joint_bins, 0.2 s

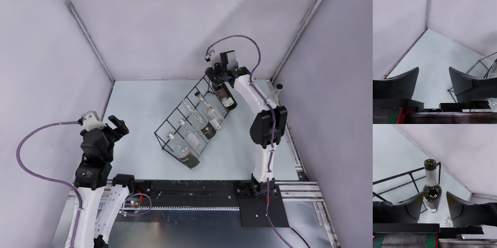R joints 18 121 116 -33 1 -25, 554 -142 215, 76 23 -60, 51 -79 35, 65. L joints -5 25 42 -33 -23 -20, 217 343 264, 92 30 -25, 36 -90 25, 86. Camera -121 11 856, 51 3 -86, 1 -100 -2

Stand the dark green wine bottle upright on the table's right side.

128 130 130 128 128 127 190 128 128 128 128 128 128 255
